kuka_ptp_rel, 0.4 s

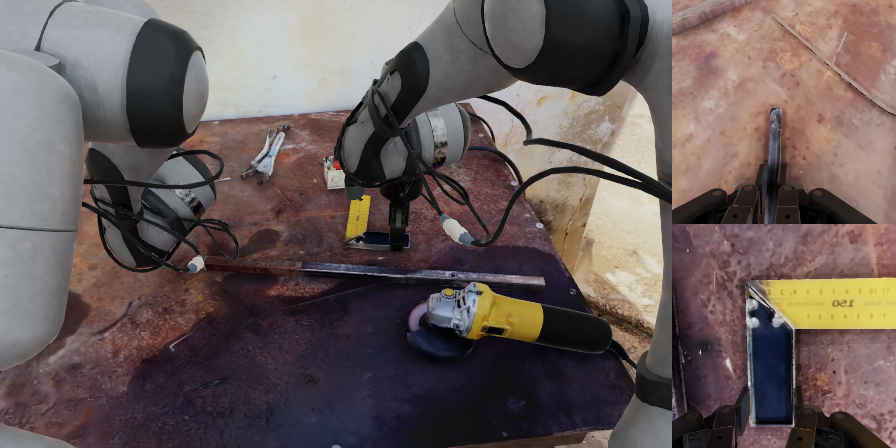R joints 22 29 -7 -120 5 147 -65, 561 -132 16, 0 0 -100, 98 -22 0, 39. L joints -20 42 14 -114 -61 189 30, 690 343 16, 53 19 -83, 35 -94 1, 13. Camera -173 31 710, 75 -5 -66, -9 -100 -3

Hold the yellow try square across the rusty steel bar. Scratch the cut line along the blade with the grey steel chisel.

R: GRIP(0.0)
L: PTP_REL {A1 0.04, A2 -0.02, A3 -0.20, A4 0.18, A5 -1.37, A6 0.07, A7 1.37}
L: GRIP(0.0)
